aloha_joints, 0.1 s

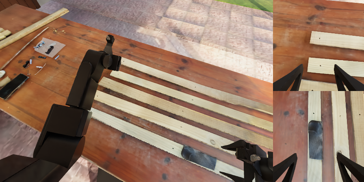R joints 54 56 -13 -127 -26 39 31, 224 -264 113, 21 50 -84, 93 -38 1, 74. L joints 22 -6 -12 84 13 -6 -64, 651 135 105, 62 -21 -76, -31 -95 1, 59. Torso joints 50. Base. Camera 220 24 562, 50 0 -87, 0 -100 0
[0.385, -0.111, -0.217, 1.468, 0.222, -0.100, -1.113, 0.59, 0.947, 0.976, -0.231, -2.225, -0.458, 0.685, 0.537, 0.74, 0.050, 0.000, 0.000, 0.000]

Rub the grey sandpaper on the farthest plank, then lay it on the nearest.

[0.385, -0.111, -0.217, 1.468, 0.222, -0.100, -1.113, 0.60, 0.952, 0.976, -0.231, -2.228, -0.461, 0.685, 0.537, 0.75, 0.050, 0.000, 0.000, 0.000]
